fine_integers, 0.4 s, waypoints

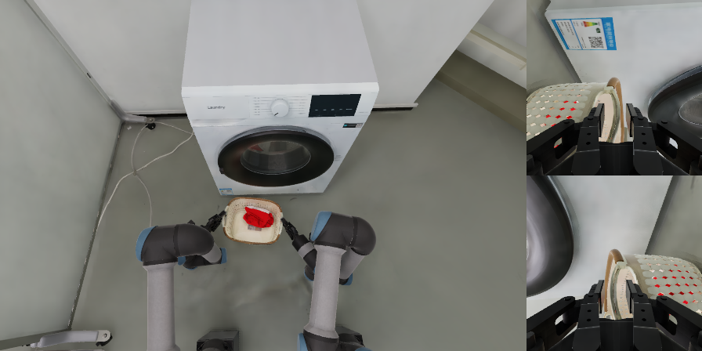R 549 -58 165, 83 53 -18, -14 -10 -98, 25. L 596 250 166, 72 -67 -18, 13 -12 98, 26. Camera 224 58 1468, 41 -1 -91, -4 -100 0
54888,-5831,16501,-15878,8582,-7268,2549,59619,25045,16646,16377,7106,5937,2565

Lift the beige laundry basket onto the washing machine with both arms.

55572,-4574,16645,-15860,8525,-7271,2545,59755,23533,16625,16379,7079,5921,2547
